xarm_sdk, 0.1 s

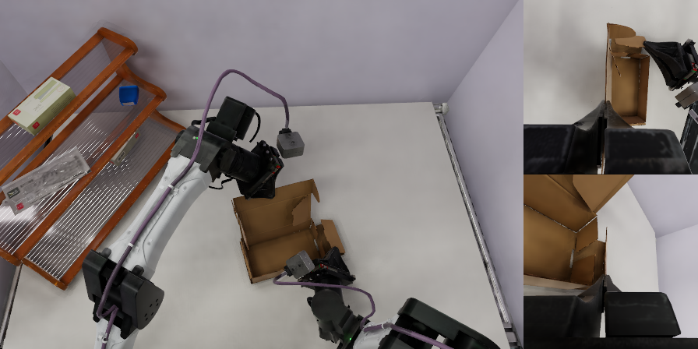R 304 -171 53, 97 -2 -22, 16 -62 77, 1. L 401 -31 177, 0 -72 -70, -94 -24 24, 2. Camera 58 13 918, 46 -3 -89, -4 -100 1
right.set_servo_cartesian([303.9, -170.6, 52.7, 106.0, -36.6, 79.0])
right.set_gripper_position(10)
left.set_servo_cartesian([401.5, -31.2, 176.7, 160.7, -42.3, -62.3])
left.set_gripper_position(15)

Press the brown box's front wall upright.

right.set_servo_cartesian([304.2, -171.0, 52.4, 106.1, -36.8, 78.9])
right.set_gripper_position(0)
left.set_servo_cartesian([398.9, -31.5, 182.3, 158.8, -42.1, -61.0])
left.set_gripper_position(0)
